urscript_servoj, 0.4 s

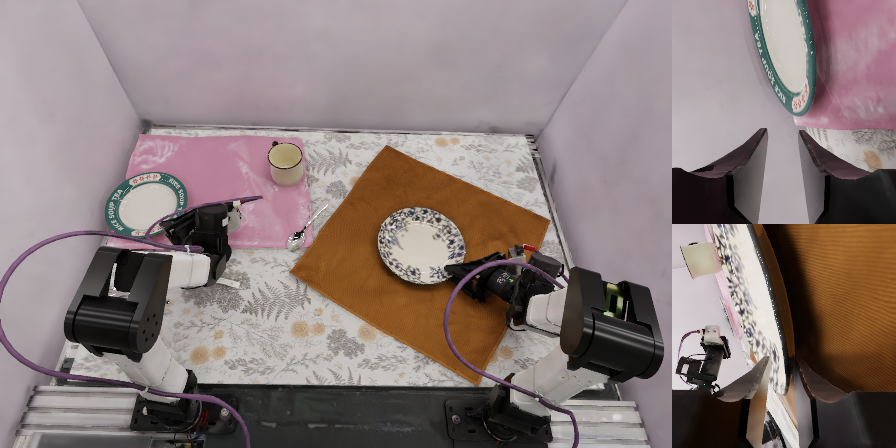R joints -18 98 21 36 -49 56, 311 -250 27, 70 57 -44, -34 -28 -90, 19. L joints -8 99 36 27 -44 65, 374 403 72, 66 63 -41, -31 -27 -91, 27. Camera -96 28 878, 52 -1 -85, 2 -100 2
servoj([-0.3108, 1.7116, 0.3662, 0.6200, -0.8527, 0.9804]) # right
rq_move(202) # right
servoj([-0.1311, 1.7266, 0.6352, 0.4722, -0.7757, 1.1277]) # left
rq_move(180) # left

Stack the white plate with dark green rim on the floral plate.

servoj([-0.4129, 1.5837, 0.3638, 0.3571, -0.8866, 0.8686]) # right
rq_move(199) # right
servoj([-0.0963, 1.8482, 0.6428, 0.6038, -0.7431, 1.1553]) # left
rq_move(183) # left
